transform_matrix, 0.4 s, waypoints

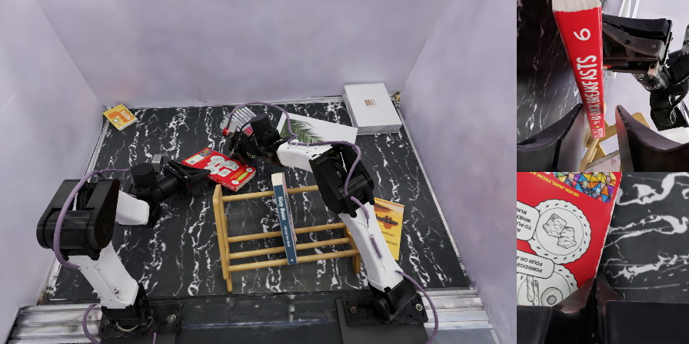R 483 84 19, 29 82 -49, 95 -31 4, 0. L 381 156 78, 71 -64 -30, 26 -16 95, 29. Camera -119 4 830, 56 -1 -83, -4 -100 -2
right matrix: 0.119 0.950 0.288 0.483 0.480 -0.309 0.821 0.084 0.869 0.041 -0.493 0.019; gripper: 0.000
left matrix: 0.654 0.260 0.711 0.381 0.755 -0.161 -0.636 0.156 -0.051 0.952 -0.301 0.078; gripper: 0.029

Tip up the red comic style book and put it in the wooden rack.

right matrix: 0.124 0.962 0.242 0.469 0.487 -0.272 0.830 0.091 0.865 0.015 -0.502 0.009
left matrix: 0.641 0.214 0.737 0.388 0.767 -0.156 -0.622 0.156 -0.018 0.964 -0.265 0.110; gripper: 0.047
